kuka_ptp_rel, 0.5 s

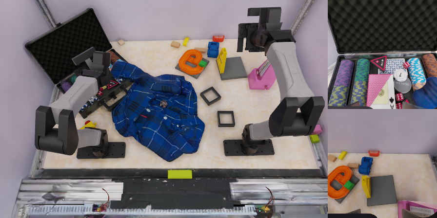R joints 0 72 72 -42 0 0, 335 -302 237, 74 0 -67, 0 -100 0, 74. L joints -11 64 39 -23 -39 -35, 285 338 118, 63 52 -58, 64 -77 -1, 74. Camera -325 20 950, 48 2 -88, -1 -100 -3

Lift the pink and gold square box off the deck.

L: PTP_REL {A1 3.17, A2 5.21, A3 -3.03, A4 9.16, A5 1.70, A6 2.55}
